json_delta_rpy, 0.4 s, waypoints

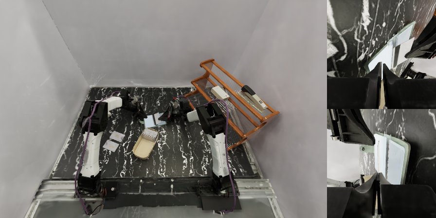R 421 -13 33, 22 92 -33, 8 -35 -93, 1. L 448 91 21, 12 -77 -63, 9 -62 78, 0. Camera -110 -20 812, 62 -2 -79, -1 -100 1

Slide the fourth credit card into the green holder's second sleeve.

{"right": {"position": {"x": 1.0, "y": -1.9, "z": -1.0}, "rotation": {"roll": 0.0, "pitch": 0.0, "yaw": -0.2}, "grip": 0.00}}
